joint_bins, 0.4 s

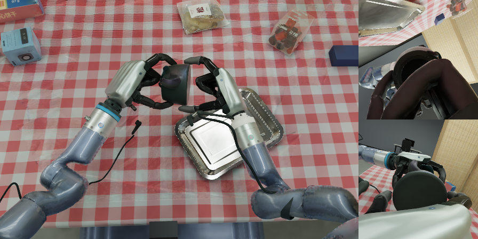R joints 30 -113 21 -69 -88 69 33, 418 -45 176, 15 99 -6, 95 -13 28, 93, tips 1 76 137, -9 158 143, -16 91 88, -32 91 75, -50 89 66. L joints -15 -129 -62 -67 -20 -32 134, 425 -11 175, -4 -98 -18, 89 -11 44, 80, tips 13 79 130, 27 146 141, 27 87 81, 43 82 71, 59 85 60. Camera 3 -11 862, 44 -2 -90, -3 -100 1

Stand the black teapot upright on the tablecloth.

116 150 119 124 119 134 150 255 128 128 128 128 128 128 128 128 128 128 128 128 128 128 128 134 153 135 88 124 167 170 90 128 128 128 128 128 128 128 128 128 128 128 128 128 128 128
